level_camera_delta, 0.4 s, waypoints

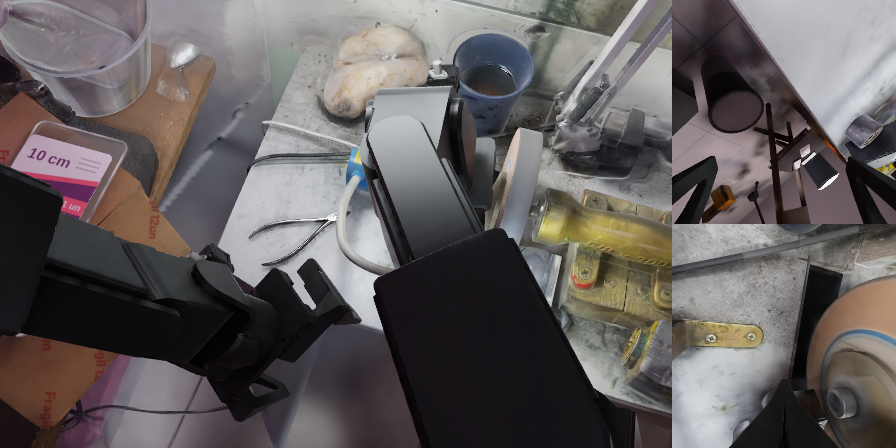R 111 673 355, 28 96 5, 95 -27 -16, 0. L -21 710 225, 56 82 7, 67 -50 55, 99. Camera 723, 0 89 45, 100 0 0

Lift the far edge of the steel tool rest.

R507499497499499491500 L514506507500500500500
